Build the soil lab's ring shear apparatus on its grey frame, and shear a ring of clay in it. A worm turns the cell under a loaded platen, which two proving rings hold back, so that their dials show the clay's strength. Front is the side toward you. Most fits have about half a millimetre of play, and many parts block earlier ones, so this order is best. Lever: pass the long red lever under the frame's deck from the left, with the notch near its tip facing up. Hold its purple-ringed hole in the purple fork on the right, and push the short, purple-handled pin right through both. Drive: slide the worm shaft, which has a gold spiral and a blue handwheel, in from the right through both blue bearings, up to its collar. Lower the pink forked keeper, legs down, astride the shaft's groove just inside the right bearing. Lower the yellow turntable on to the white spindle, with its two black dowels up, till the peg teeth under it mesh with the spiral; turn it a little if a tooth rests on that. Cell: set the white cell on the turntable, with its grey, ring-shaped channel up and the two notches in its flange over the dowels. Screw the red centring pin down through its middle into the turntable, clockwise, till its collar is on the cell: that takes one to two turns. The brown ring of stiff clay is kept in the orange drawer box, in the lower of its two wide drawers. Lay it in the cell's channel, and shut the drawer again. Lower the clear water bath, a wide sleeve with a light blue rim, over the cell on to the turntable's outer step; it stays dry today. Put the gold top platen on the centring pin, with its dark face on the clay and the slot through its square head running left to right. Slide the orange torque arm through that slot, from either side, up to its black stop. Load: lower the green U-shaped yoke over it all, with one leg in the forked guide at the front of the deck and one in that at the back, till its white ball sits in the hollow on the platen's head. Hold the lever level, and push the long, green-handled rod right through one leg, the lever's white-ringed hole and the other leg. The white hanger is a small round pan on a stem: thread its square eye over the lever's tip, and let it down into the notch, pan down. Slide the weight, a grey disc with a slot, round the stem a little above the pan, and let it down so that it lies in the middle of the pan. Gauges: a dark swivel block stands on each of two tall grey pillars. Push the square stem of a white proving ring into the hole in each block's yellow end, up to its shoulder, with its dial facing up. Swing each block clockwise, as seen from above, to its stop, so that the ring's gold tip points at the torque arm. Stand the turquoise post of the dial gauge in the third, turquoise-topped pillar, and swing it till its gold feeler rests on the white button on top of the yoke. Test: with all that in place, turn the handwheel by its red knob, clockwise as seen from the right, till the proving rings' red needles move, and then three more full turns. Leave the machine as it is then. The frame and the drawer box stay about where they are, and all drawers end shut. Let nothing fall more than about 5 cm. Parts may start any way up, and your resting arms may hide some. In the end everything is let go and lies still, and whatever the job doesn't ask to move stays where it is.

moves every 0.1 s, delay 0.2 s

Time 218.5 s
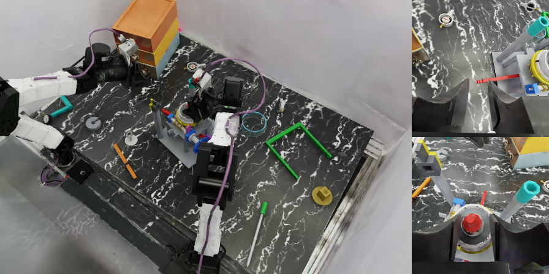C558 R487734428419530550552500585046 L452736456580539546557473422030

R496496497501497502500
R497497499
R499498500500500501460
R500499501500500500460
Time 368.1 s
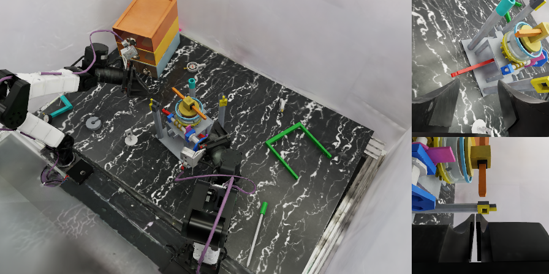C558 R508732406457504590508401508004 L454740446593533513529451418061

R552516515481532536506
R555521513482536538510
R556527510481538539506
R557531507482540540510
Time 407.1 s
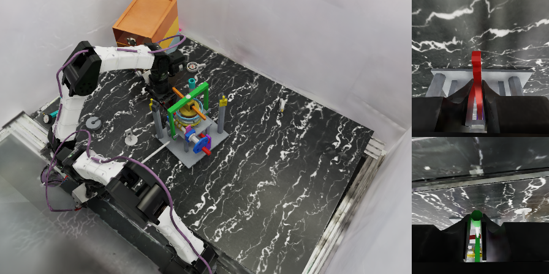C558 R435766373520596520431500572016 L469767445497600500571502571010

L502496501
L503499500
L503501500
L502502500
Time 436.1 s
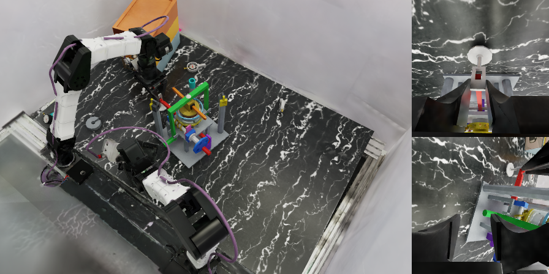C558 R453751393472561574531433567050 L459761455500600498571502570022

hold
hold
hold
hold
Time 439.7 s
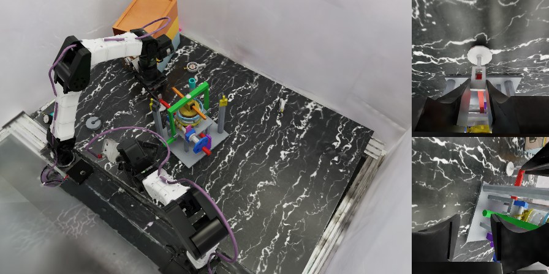C558 R453751393472561574531433567050 L459761455497600501572502569022

L510499491497499497490
L510499491497499497490
L510499491497499497490
L510499491497500497490
L509499491497501497490
L509499491497501497490
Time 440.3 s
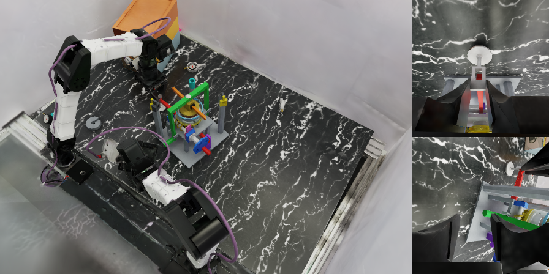C558 R453751393472561574531433567050 L459761455496600501571501570022

L509499491497502497490
L509499491497502497490
L508499491497502497490
L508499491497502497490
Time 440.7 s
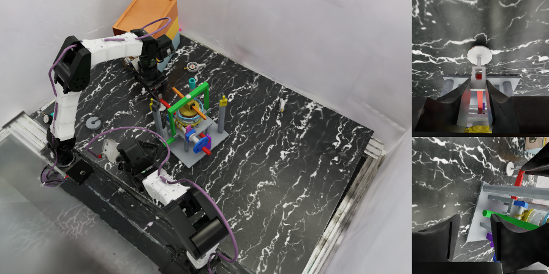C558 R453751393472561574531433567050 L459761455496600502571501571022

L509499491497502497490
L508499491497502497490
L508499491497502497490
L509499491497502497490
L506499494497502497490
L503499497497502497490
L501499500496502496490
L499499502496502496490
L499499503496502496490
L498499505497502496490
L496499506497503497490
L497499505498502497490
L498499504498502498490
L499500504
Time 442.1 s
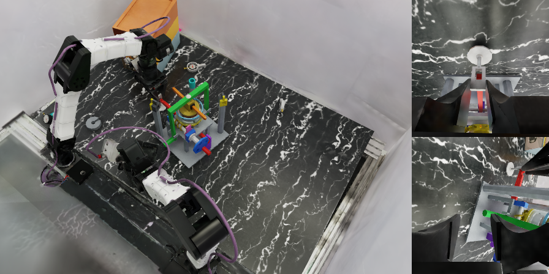C558 R453751393472561574531433567050 L459760455498600500571501570022

L499500503
L499500503
L499500503
L499500503
L499500503
L499500503
L499500502
L498501502
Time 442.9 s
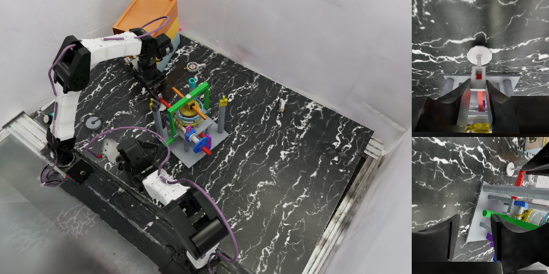C558 R453751393472561574531433567050 L459760455499600500572501570022

L498502501
L498502501
L498503501
L498503501
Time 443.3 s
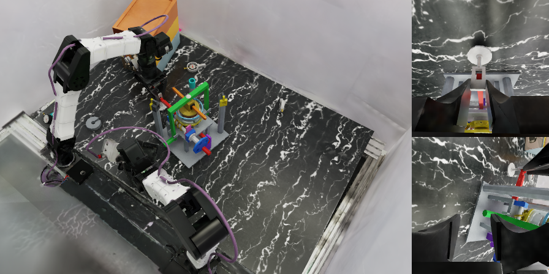C558 R453751393472561574531433567050 L460760455501600499572500569022

L498503501
L498503501
L499502502
L499501503501500502490
L499501503
L498501503
L497502502
L497502501
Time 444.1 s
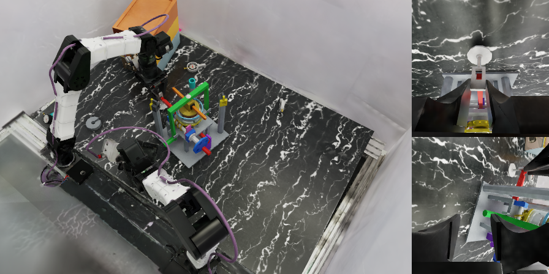C558 R453751393472561574531433567050 L460759456501600499572500569022

L497502501
L497502501
L497502502
L497501501
L497501501
L497501501
L497501501
L498501501
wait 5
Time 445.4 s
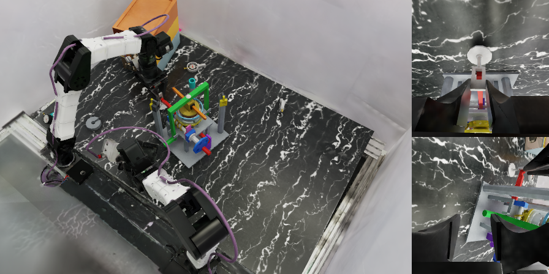C558 R453751393472561574531433567050 L460760456500600499572501569022

hold
hold
hold
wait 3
L500500501500501500490
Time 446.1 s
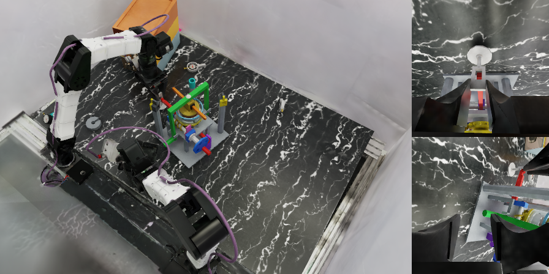C558 R453751393472561574531433567050 L460760456500600499573501569022

L501501502
hold
hold
hold
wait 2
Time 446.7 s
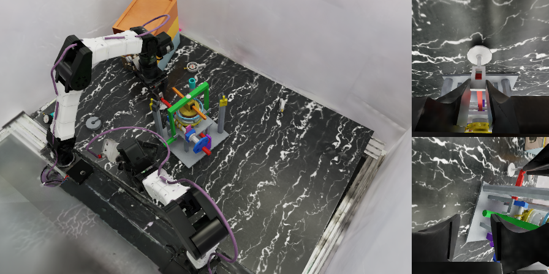C558 R453751393472561574531433567050 L460760456500600499573501569022

hold
hold
hold
L500499500500501501490
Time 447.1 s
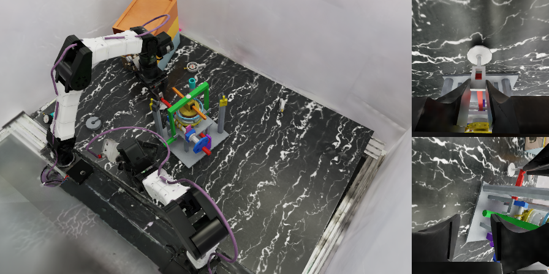C558 R453751393472561574531433567050 L460760456500600499573501568022

L500499499
L501500499
L501502497
L501502496
L502502496
L504502494
L505502493
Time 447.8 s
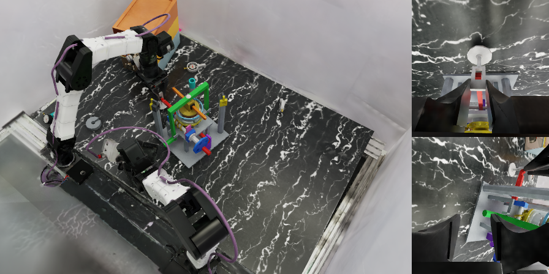C558 R453751393472561574531433567050 L460760456499600499574501568022

L505502494
L503502495
L502502498
L501502499
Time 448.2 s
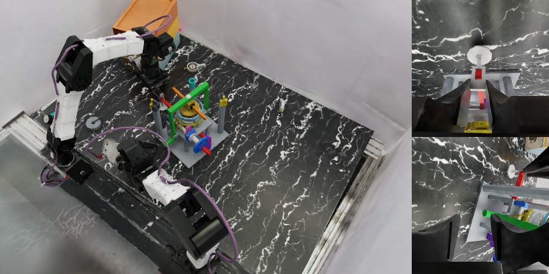C558 R453751393472561574531433567050 L461760455499600500575501566022

L501502499
L501502499
hold
hold
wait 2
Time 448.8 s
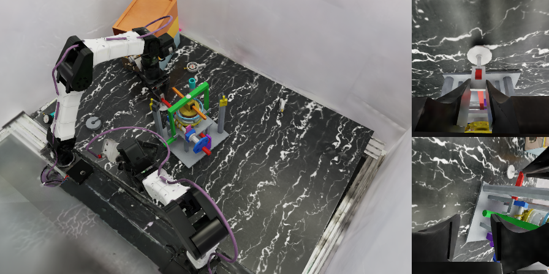C558 R453751393472561574531433567050 L462760455499600499575501567022

hold
hold
hold
L501500498499500499490
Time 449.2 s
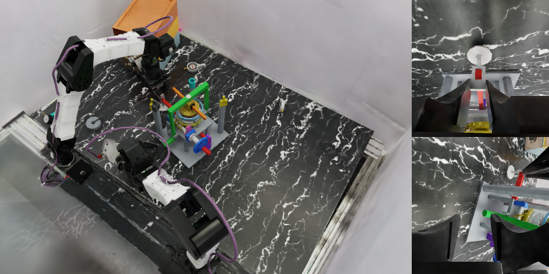C558 R453751393472561574531433567050 L462760454499600499574501567022

L504500495
L506500494499499499490
L505500494
L504500496
L502500498
hold
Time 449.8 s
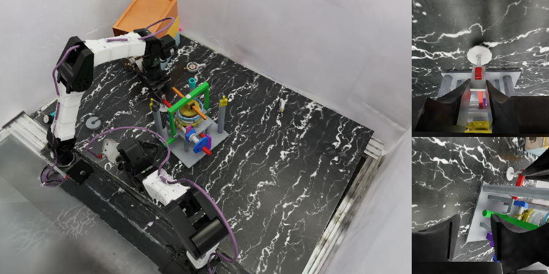C558 R453751393472561574531433567050 L463760453499600499574501568022

hold
L501502499
L502503498
L502504498
L501506498
L501507497
L501509497
L501507498
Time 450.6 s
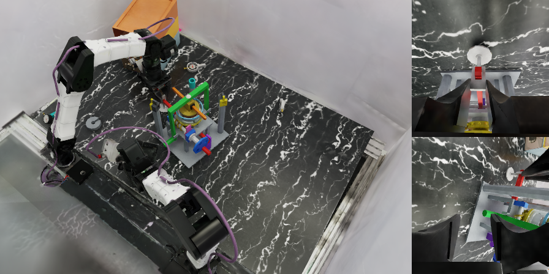C558 R453751393472561574531433567050 L463760453499600499573502568022

L502506498
L502505498
L501504498
L501504498
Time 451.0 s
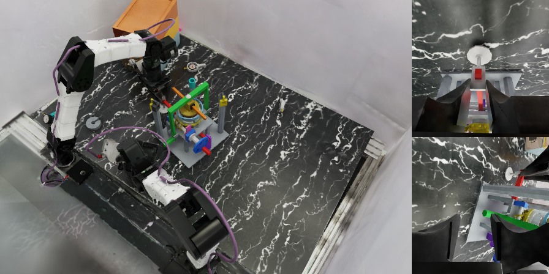C558 R453751393472561574531433567050 L463761453498600499573502568022

L501504498
L501503498
L502502499
hold
hold
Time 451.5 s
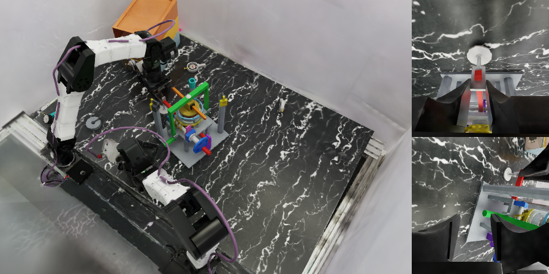C558 R453751393472561574531433567050 L463762453499600498573502568022

hold
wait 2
L499500500499500500515
L499500500499500500515
L499500500500500500515
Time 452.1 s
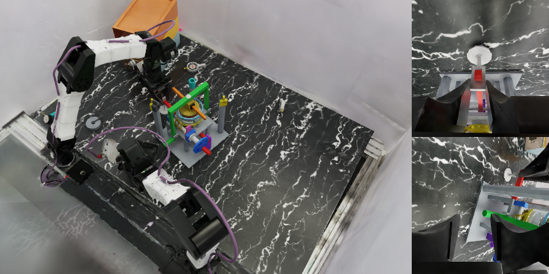C558 R453751393472561574531433567050 L463762453500600498573502568022

hold
hold
hold
hold
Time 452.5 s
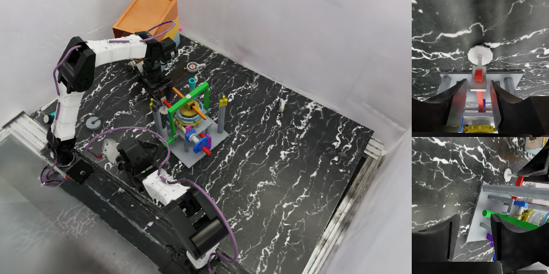C558 R453751393472561574531433567050 L463763452500600497573502568036

L499488502
L498478503
L495471504500502500500
L492467505500503499500
L480472503498509498500
L469478501497515497500
L451477501496525492509
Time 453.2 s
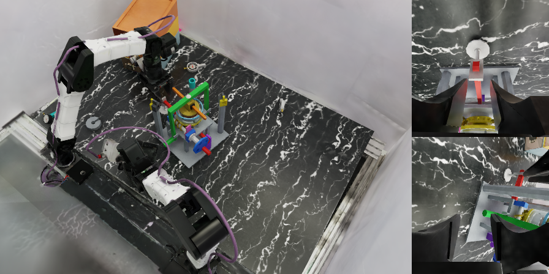C558 R453751393472561574531433567050 L464758453500600498574501567036

L438475499495533488510
L429474495497541483514
L428475495500547478508
L430481489503551475512
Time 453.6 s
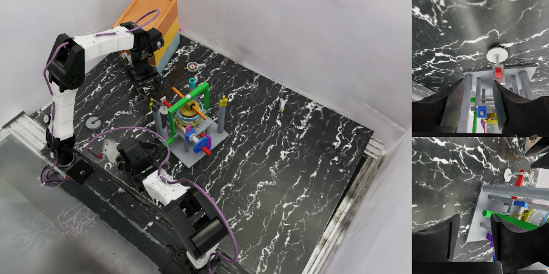C558 R453751393472561574531433567050 L449756453503600490585503553046

L435485487507553473507
L441490485512554471512
L445494485516553470507
L450498485522552469512
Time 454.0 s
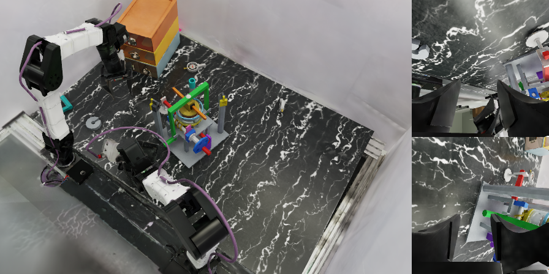C558 R453751393472561574531433567050 L426752450516597483598487517059

L455501486526551468507
L462504487531550469512
L468506489535549470507
L476509491539547473505
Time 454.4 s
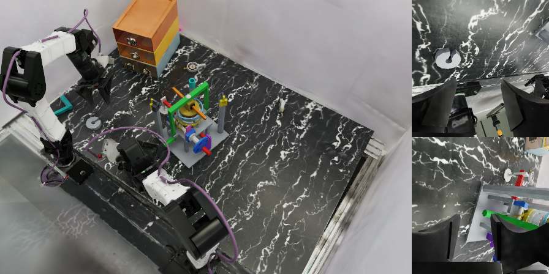C558 R453751393472561574531433567050 L408753442534593484589463474072

L480511493543544474500
L487511496546542477500
L491510499548539480500
L497507503546534484500
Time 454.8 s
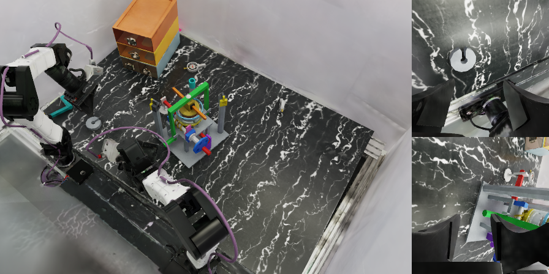C558 R453751393472561574531433567050 L397758435551586494562458434078

L501505506543530487500
L503501509536524490500
L505499510531519492500
L505496510522513493500
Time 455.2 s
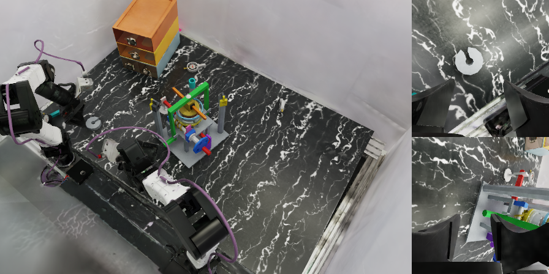C558 R453751393472561574531433567050 L394763432562578507536480409078

L506494509516508494500
L506493508510505495500
L506493507507503495500
L505494505506501495500
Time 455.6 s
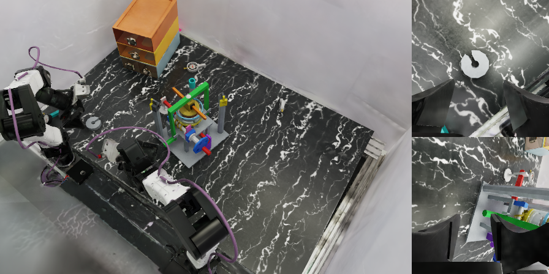C558 R453751393472561574531433567050 L393764433565575513523496403078

L505494505505501495500
L504495504504500496500
L503496503503500497500
L502497501
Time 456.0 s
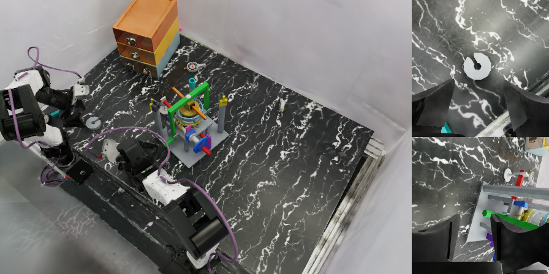C558 R453751393472561574531433567050 L394763434567572514521499402078

hold
hold
hold
hold
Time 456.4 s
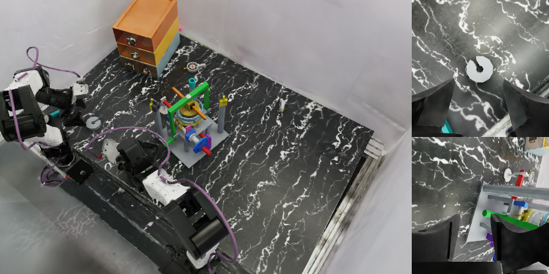C558 R453751393472561574531433567050 L395762435569570516521502402078

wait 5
L503511500498500501506
L506521501498500500506
L508529503499500500507
L508531506
L507526511
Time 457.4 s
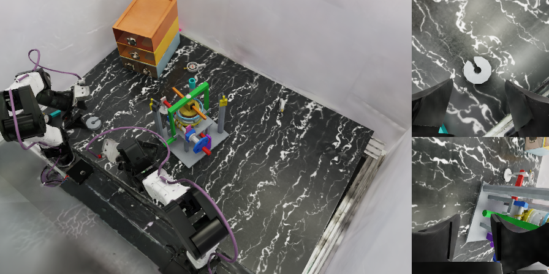C558 R453751393472561574531433567050 L396765434570570515522499402084

L506522513503499501500
L504517514503499501500
L503514512503499501500
L502508511503499501500
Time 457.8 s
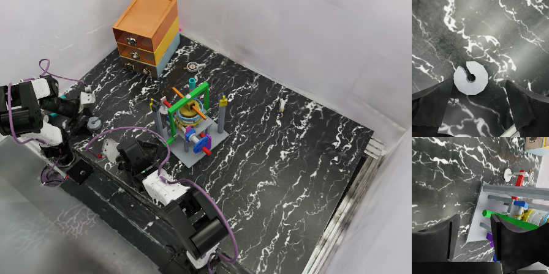C558 R453751393472561574531433567050 L398774433570570513521497402086

L502504509
L501503505
L501503503
L501503502
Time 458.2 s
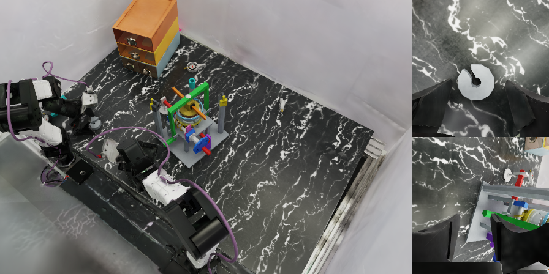C558 R453751393472561574531433567050 L399776435570570515522500402086

L501503502
L500503501499500501460
L499503500499500501460
L498503499499500501460
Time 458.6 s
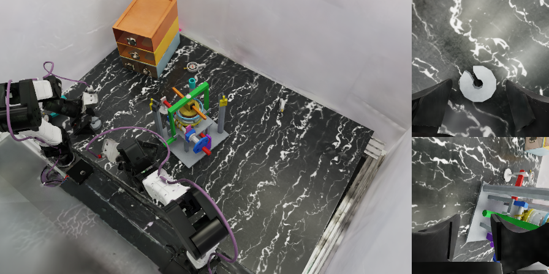C558 R453751393472561574531433567050 L399776436570570516522501402082

L498503499499500502460
L498503499499500502460
L498503499499500502460
L497494499
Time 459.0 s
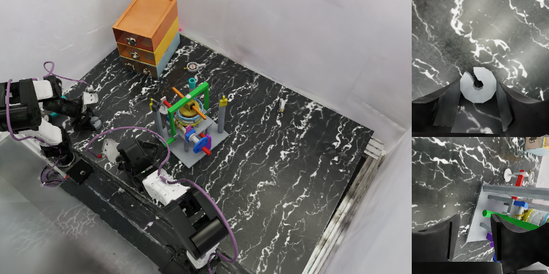C558 R453751393472561574531433567050 L399776436570569516522500402054

L497485498
L497479498
L498473500
L500475503
L501481504
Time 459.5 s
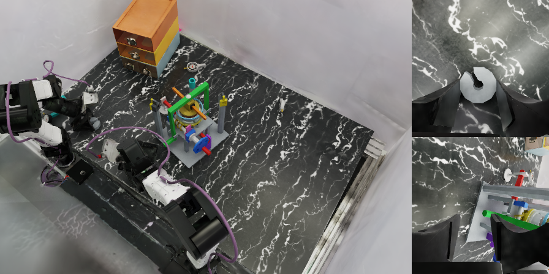C558 R453751393472561574531433567050 L399775435569571515522499402054

L502487502
L501489503
L501488505
L501488506503501499490
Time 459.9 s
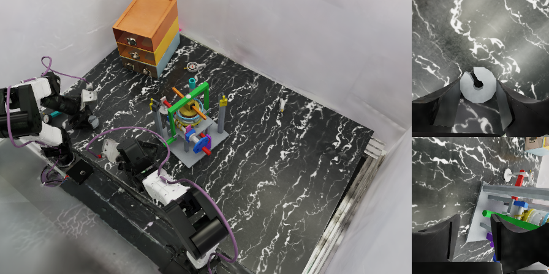C558 R453751393472561574531433567050 L398772435568572515522498403054

L501489506503501499490
L501492505503501499490
L502496502
L502498500
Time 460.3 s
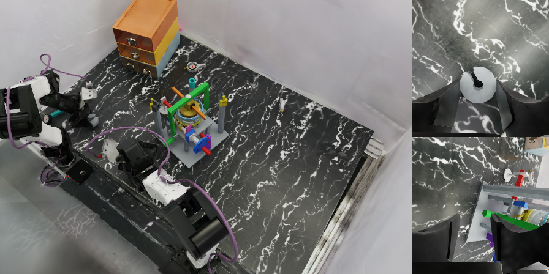C558 R453751393472561574531433567050 L398770436568572515522499403054

L502499500
L502499501
L502499501
L502499501
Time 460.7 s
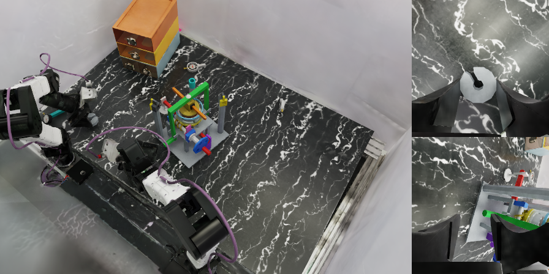C558 R453751393472561574531433567050 L398769436568572515522499403054

L502499501
hold
hold
hold
hold
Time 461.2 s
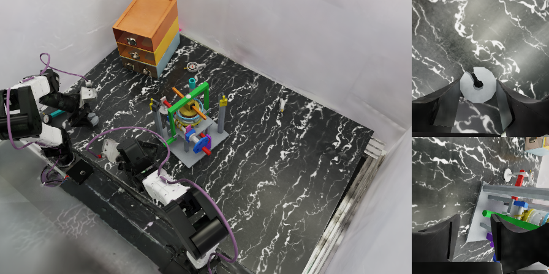C558 R453751393472561574531433567050 L399769436569571515522500402054

hold
L509500502500504500490
L519499503500509500490
L531497510501511502490
L536496519502509503490
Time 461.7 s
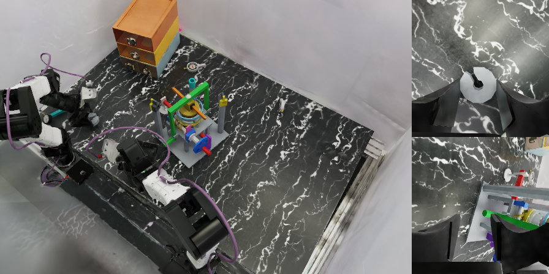C558 R453751393472561574531433567050 L400769436569571513519500402054

L530496525503504504490
L530497528503499504490
L530499528503495505490
L529499526503493505490
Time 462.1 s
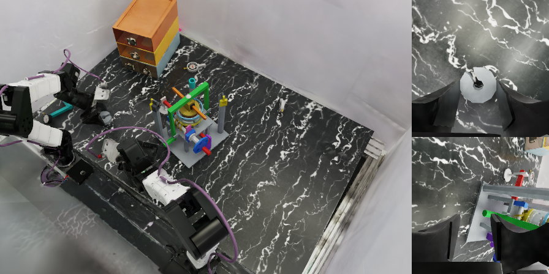C558 R453751393472561574531433567050 L412767437571570502501502400054

L533499523502492504490
L535499523501489503490
L540499522501489502490
L530499522502489501490
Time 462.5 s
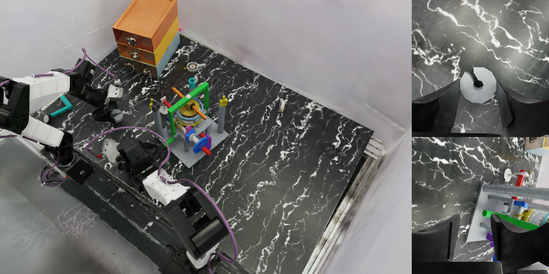C558 R453751393472561574531433567050 L423767438569572499498501400054

L531500524503489499490
L535501525504490498490
L544503524505492497490
L537501522506493497490
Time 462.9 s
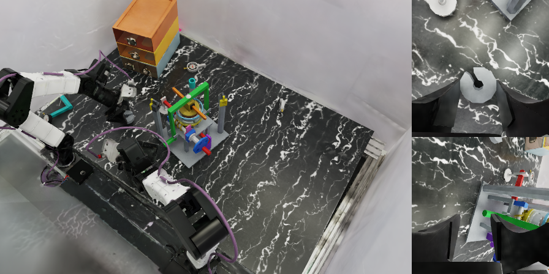C558 R453751393472561574531433567050 L433768438569572498500497400054

L536500525507492495490
L534498528508492494490
L536499527509493494490
L535498527509494495490
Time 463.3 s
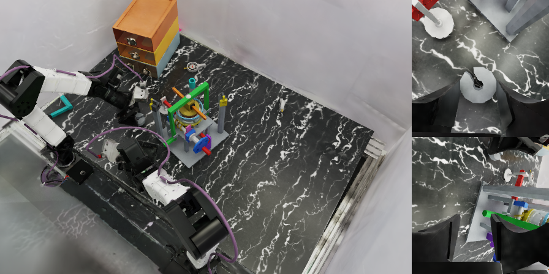C558 R453751393472561574531433567050 L443771438570571496499495400054

L530495529509493495490
L526493531509493496490
L522492530509493496490
L519493527508493497490
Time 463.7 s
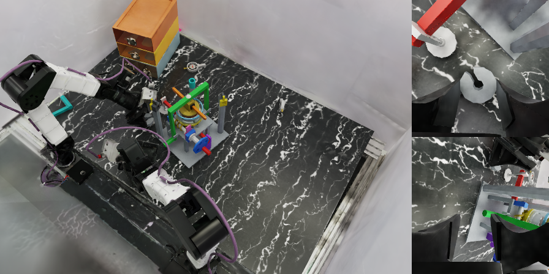C558 R453751393472561574531433567050 L450773439571570496498496400054

L517493526507493497490
L516494526507493498490
L513494525507493498490
L512494524507493498490
